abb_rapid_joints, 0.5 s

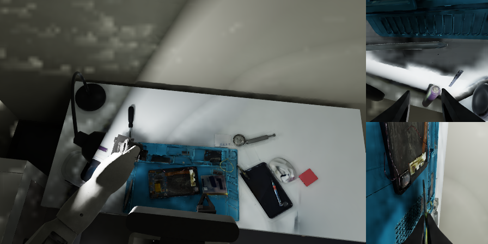R joints 32 -19 29 113 84 -27 3, 364 -77 48, 94 10 -31, 31 3 95, 3. L joints 8 32 -30 -100 -90 26 89, 523 293 41, 29 45 -85, -96 14 -25, 35. Camera 70 -1 1326, 42 3 -91, 10 -99 2
T_ROB_R: MoveAbsJ [31.6,-18.8,28.6,113.0,83.9,-27.2,3.1], vmax, fine, tool0;
T_ROB_R: g_MoveTo 3.4;
T_ROB_L: MoveAbsJ [8.3,31.9,-30.0,-99.5,-90.3,26.3,88.7], vmax, fine, tool0;
T_ROB_L: g_MoveTo 35.1;

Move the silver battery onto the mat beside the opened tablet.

T_ROB_R: g_MoveTo 0.0;
T_ROB_L: MoveAbsJ [9.0,31.2,-29.7,-97.7,-93.7,29.9,91.9], vmax, fine, tool0;
T_ROB_L: g_MoveTo 40.8;
